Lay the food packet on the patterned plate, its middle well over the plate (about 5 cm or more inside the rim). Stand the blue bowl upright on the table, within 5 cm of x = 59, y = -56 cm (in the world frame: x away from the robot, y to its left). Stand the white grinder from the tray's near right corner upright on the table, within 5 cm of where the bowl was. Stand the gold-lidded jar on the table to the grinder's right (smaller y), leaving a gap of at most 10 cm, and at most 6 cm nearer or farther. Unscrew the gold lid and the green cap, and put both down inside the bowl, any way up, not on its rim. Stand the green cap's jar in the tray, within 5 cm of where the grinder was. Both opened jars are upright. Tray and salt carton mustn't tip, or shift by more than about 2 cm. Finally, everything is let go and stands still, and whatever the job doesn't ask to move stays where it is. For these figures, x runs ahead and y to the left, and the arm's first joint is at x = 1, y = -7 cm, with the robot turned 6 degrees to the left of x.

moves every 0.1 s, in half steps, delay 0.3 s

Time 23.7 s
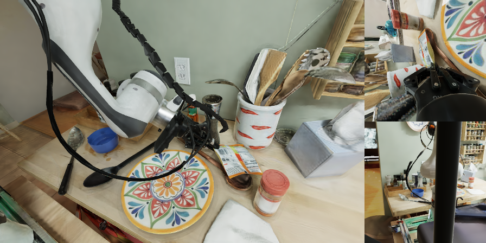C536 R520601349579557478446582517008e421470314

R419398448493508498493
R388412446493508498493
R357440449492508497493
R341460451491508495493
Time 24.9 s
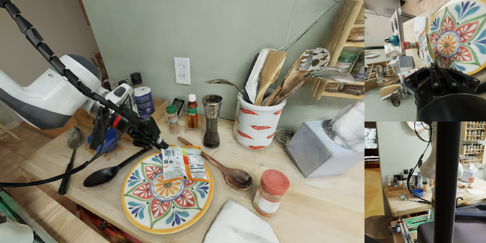C536 R481588338576559472445581520007e392454300

R500480483496504489493
R503476486496504489493
R504476488496502489493
R502478488494502490493
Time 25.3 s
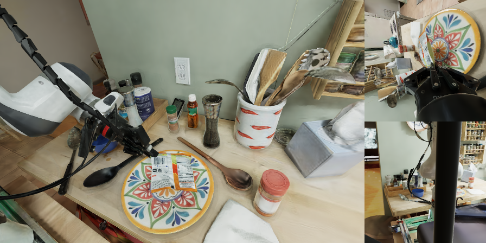C536 R473592335576559472445581521007e390454301

R501480491494502491493
R497486493
R499490496
R499496496
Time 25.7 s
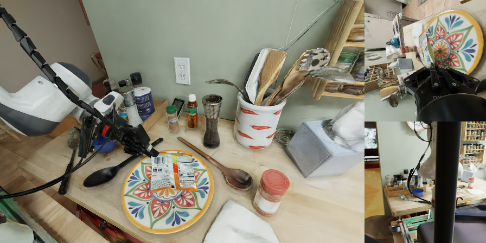C536 R473591334577556470448583520007e390454301

hold
hold
hold
hold
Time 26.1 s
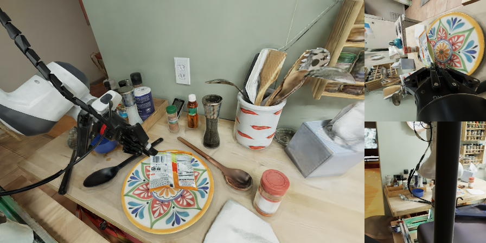C536 R473589334578554469450584519007e389454300

hold
R498516501501500504493
R496528500503500507493
R493544498504500509493
R491558499505500513493
R493562498505500513493
R497560499505498513493
R503552501506498510493
